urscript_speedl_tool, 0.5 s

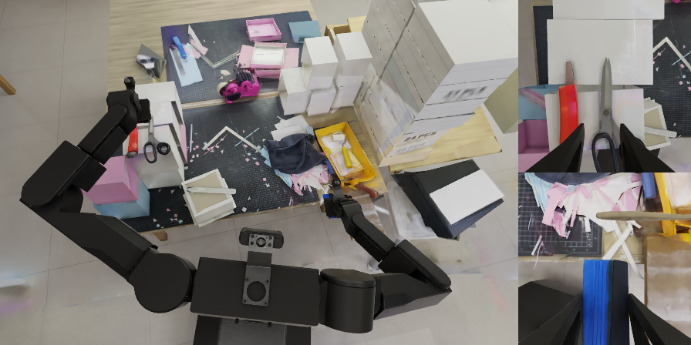R 303 1153 457, -12 86 49, 98 2 21, 44. L -377 855 634, -5 94 34, 99 -1 15, 34. Camera 1266, 1 89 46, 100 -2 0

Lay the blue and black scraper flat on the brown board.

speedl(in_tool([-0.038, 0.118, 0.000, 0.01, 0.02, -0.03]), a=5) # right
rq_move(154) # right
speedl(in_tool([0.000, 0.000, 0.000, 0.00, 0.00, 0.00]), a=5) # left
rq_move(166) # left
